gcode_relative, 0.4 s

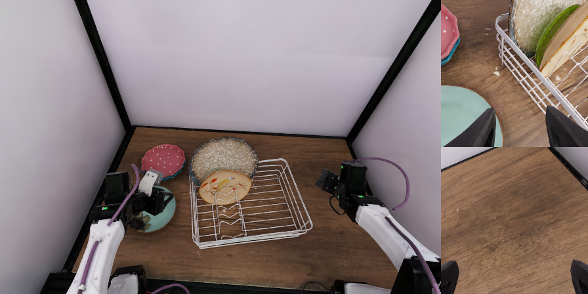R 370 -349 153, 74 -23 -63, -40 -90 -14, 88. L 266 253 168, 64 -52 -57, -45 -85 27, 39. Camera -130 61 859, 67 2 -74, 6 -100 2

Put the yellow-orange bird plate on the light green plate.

T2 G91 G1 X10.5 Y-47.8 Z17.3 A12.0 B-5.7 C-9.9 S40.1
